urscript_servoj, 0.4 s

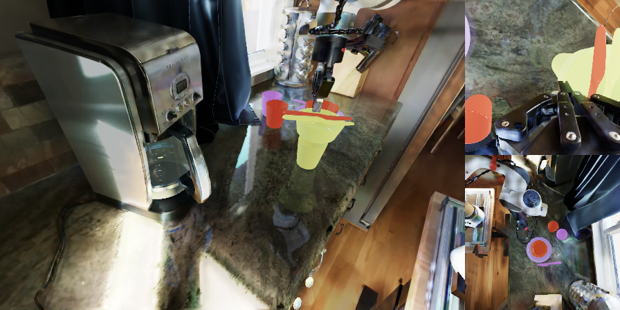R joints -6 -3 -4 -129 11 116 -51, 468 -49 153, -13 21 -97, -55 80 24, 2. Camera 267 534 420, 52 -60 -61, -75 -66 2
servoj([-0.1133, -0.0549, -0.0779, -2.2444, 0.1978, 2.0276, -0.8983])
rq_move(249)

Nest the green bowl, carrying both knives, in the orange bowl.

servoj([-0.1152, -0.0452, -0.0809, -2.2262, 0.1947, 2.0069, -0.8869])
rq_move(254)
